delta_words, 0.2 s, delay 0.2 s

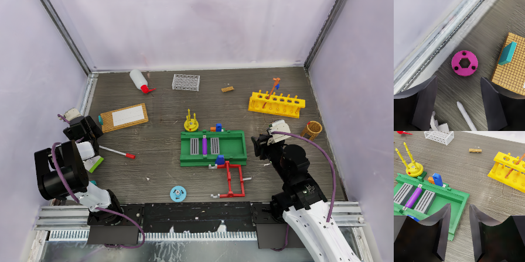R 191 746 398, -34 19 92, 94 0 35, 27. L -510 892 505, -54 51 67, 77 0 63, 63. Camera 950, -3 87 50, 100 3 0

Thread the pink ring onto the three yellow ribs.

R left 1 down 2 near 1 tipaway 0 open 1 L right 6 away 2 cw 7 tipleft 1 open 1
